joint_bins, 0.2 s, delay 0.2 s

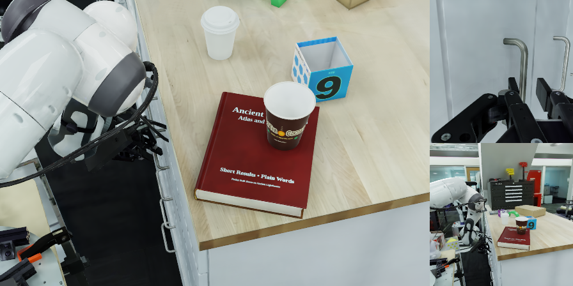R joints 28 72 28 -99 -111 119 58, 417 409 -265, 64 -21 -74, -73 14 -67, 28. Camera 200 -456 871, 26 57 -78, 91 -41 0

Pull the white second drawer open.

128 128 128 128 128 128 128 79
